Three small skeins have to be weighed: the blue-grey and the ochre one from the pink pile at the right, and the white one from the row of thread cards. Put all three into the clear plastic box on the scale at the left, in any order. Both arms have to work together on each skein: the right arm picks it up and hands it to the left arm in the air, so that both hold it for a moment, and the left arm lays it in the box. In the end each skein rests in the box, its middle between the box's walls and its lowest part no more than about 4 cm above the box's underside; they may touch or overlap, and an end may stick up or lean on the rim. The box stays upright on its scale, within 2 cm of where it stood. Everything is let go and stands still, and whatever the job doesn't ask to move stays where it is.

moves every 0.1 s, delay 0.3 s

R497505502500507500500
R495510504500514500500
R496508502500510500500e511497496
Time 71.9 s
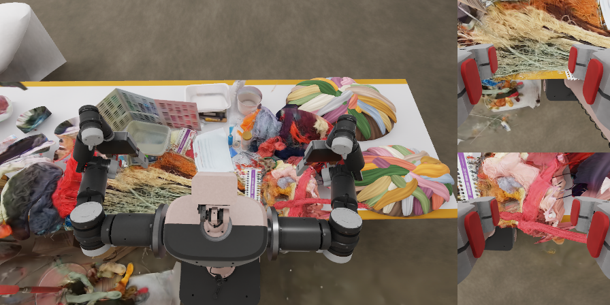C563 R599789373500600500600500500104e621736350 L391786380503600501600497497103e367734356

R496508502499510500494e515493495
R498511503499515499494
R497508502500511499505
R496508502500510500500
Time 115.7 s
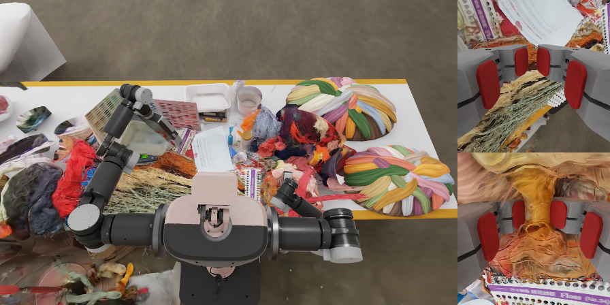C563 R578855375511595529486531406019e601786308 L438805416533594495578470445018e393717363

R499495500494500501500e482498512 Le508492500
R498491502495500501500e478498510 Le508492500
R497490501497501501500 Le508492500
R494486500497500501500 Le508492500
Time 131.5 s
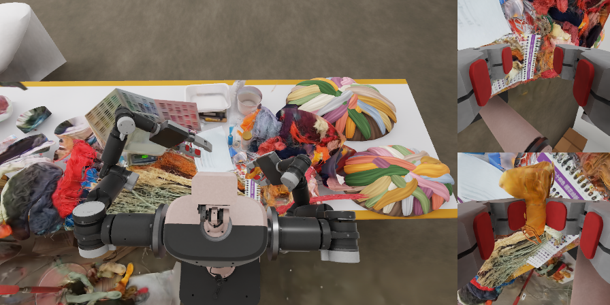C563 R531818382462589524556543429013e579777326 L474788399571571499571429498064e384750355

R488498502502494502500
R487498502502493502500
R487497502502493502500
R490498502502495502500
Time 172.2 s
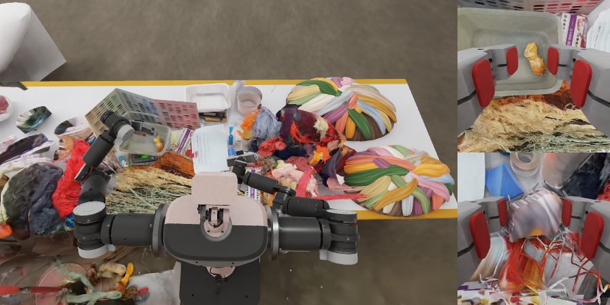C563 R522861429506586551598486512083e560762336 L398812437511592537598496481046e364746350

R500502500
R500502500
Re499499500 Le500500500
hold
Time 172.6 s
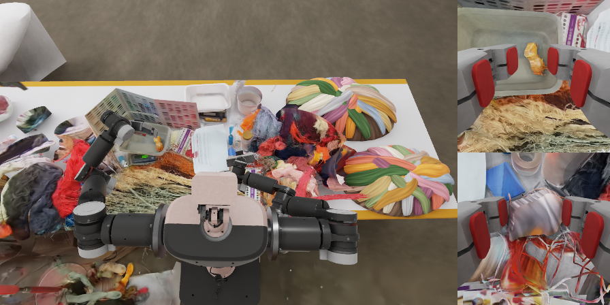C563 R522862428506586551598486512083e560762336 L398812437511592537598496481046e364746350

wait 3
R501500500500505503500
R501501499499510506500
R501501499499509506505
R501501499500508505505
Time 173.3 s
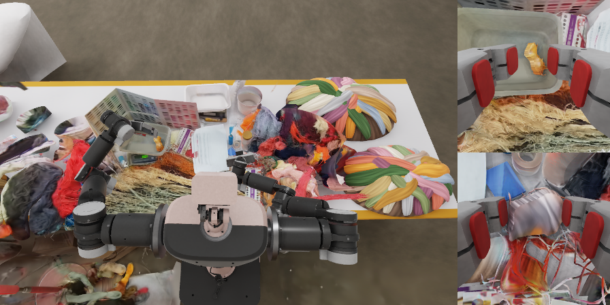C563 R522862429506586551599488509083e560762336 L398812437511592537598496481046e364746350

R501502499500507504500
R501502499500506504500
R501502499500506504500
R501503499500506503500
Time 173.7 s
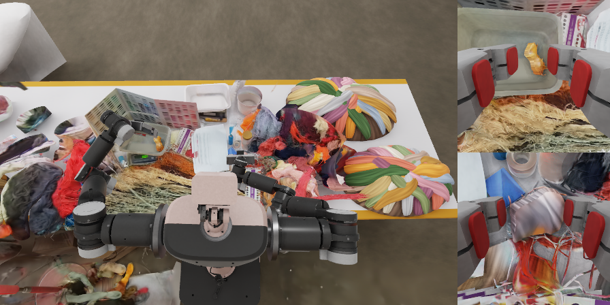C563 R521862428505586550600495498088e560762336 L398812437511592537598496481046e364746350

R501502500500505503500
hold
hold
hold
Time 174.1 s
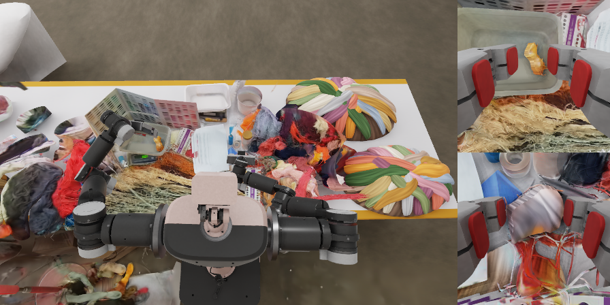C563 R522862428505586550599501489088e560762335 L398812437511592537598496481046e364746350

hold
R500500501500500500495
R500500502500500500495
R500500502
hold
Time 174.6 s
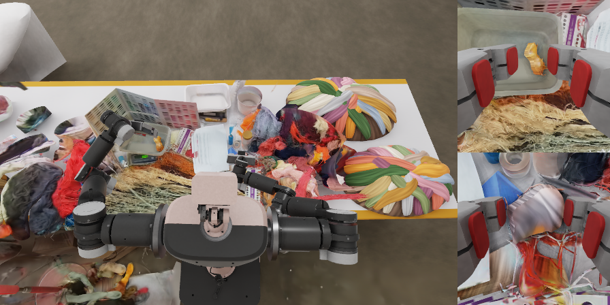C563 R522863428505586550599502488083e560762335 L398812437511592537598496481046e364746350

R500499501500500500483
R499499500500500500483
hold
hold
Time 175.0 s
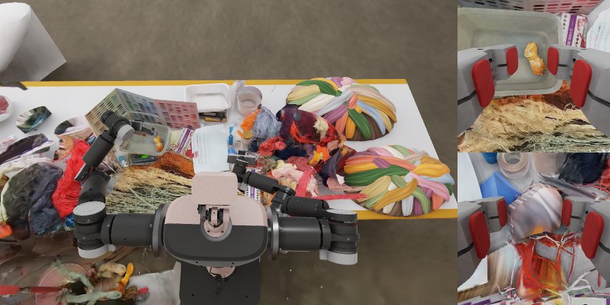C563 R522863429505587550599502488072e560762336 L398812437511592537598496481046e364746350

hold
hold
hold
hold
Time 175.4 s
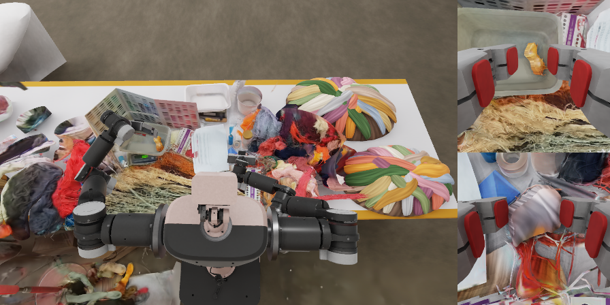C563 R522863429505587550599501488067e560762336 L398812437511592537598496481046e364746350

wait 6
R501500500500500500523
R501499500500500500523
R501498500500500500509
hold
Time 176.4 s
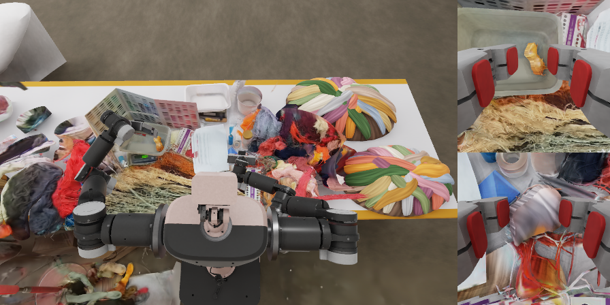C563 R522863429505587550599501488079e560762336 L398812437511592537598496481046e364746350

R501499499501498499500
R501499499501495498500
R502500497500495498500
R503500498501495498500
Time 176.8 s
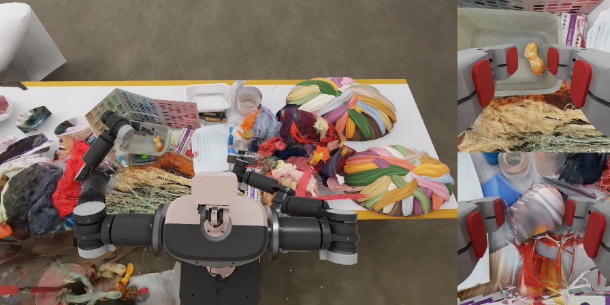C563 R522862428504586550599502488090e561763335 L398812437511592537598496481046e364746350

R502500498501495498500
R502501497500495498500
R501500498500496498500
R502501499
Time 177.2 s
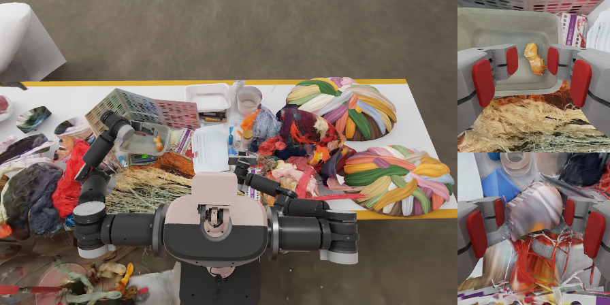C563 R522862428503586551600499495090e563766334 L398812437511592537598496481046e364746350

R501502500
R500502500
R501502500
R501502500
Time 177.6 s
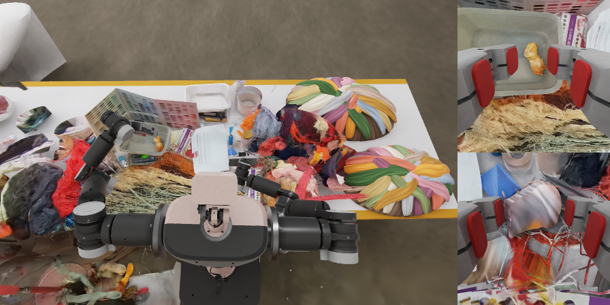C563 R523862427503586552600497500090e564767333 L398812437511592537598496481046e364746350

R501502500
R500500500
R500500500
hold
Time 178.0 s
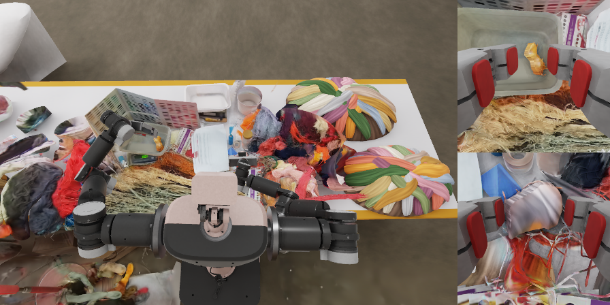C563 R523863427503585552600496501090e564767333 L398812437511592537598496481046e364746350

hold
R500500500500500499500
R500500500501499498500
R500500501502498498494
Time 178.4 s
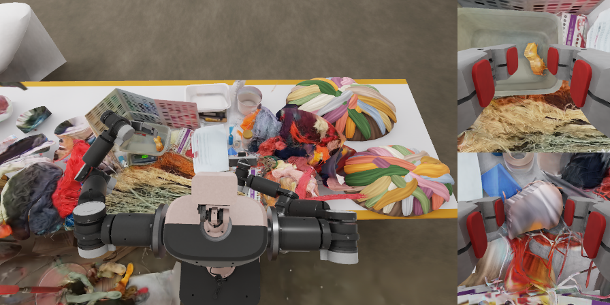C563 R522863428503585552600496501090e564767333 L398812437511592537598496481046e364746350

R500500500501499498494
hold
hold
hold
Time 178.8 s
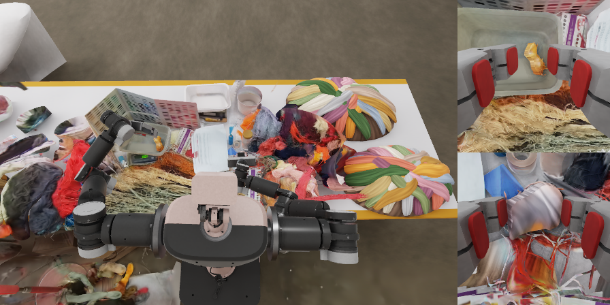C563 R522863428503584553600495502082e563767333 L398812437511592537598496481046e364746350

hold
hold
R501500500500500500493
R501500500500500500493
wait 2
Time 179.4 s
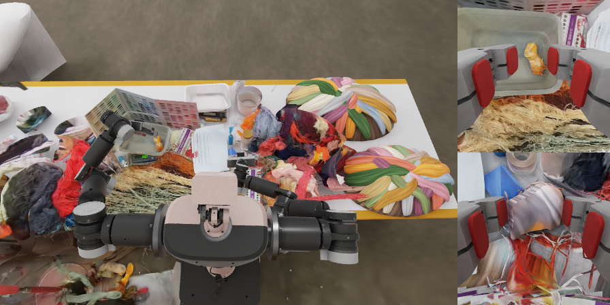C563 R522863428504584554600494502080e562766333 L398812437511592537598496481046e364746350

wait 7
R500500500500500500494
R500500500500500500494
hold
hold
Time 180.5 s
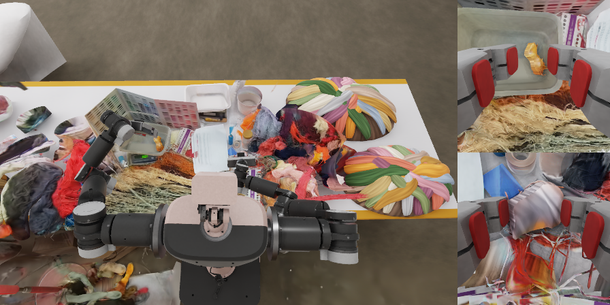C563 R522863428504584553600494502069e562766333 L398812437511592537598496481046e364746350

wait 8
R500501501500500500495
R500502501500500500495
hold
hold
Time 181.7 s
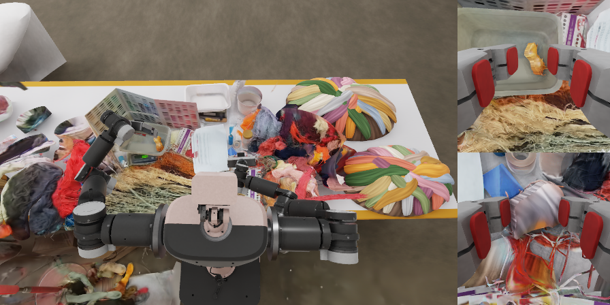C563 R522863428504584553600494502068e562766333 L398812437511592537598496481046e364746350

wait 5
R500500500
hold
hold
R500499500
R500498499
hold
hold
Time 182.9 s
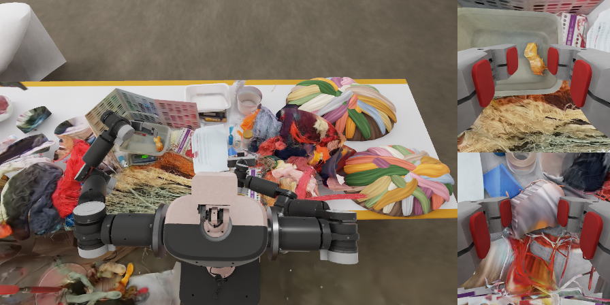C563 R522863428504584554600494502066e562766333 L398812437511592537598496481046e364746350

hold
hold
hold
R500500500497499505500
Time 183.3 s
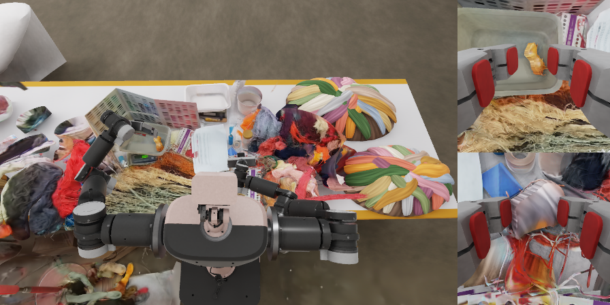C563 R522863427505584553600494502066e563766333 L398812437511592537598496481046e364746350

R499500499494498509500
R500500498496499506500
R499500497
R498501497
R498501498
R498500498
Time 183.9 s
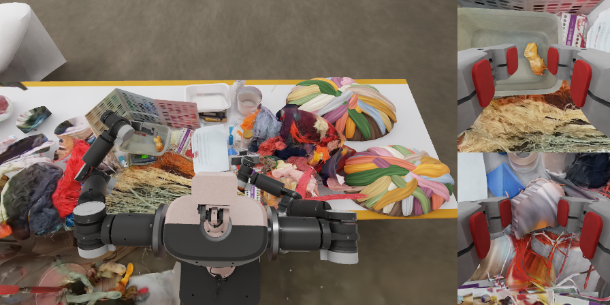C563 R521863427496587549600502504066e567769333 L398812437511592537598496481046e364746350

R498500497
R497500497
R497500498
R498500498
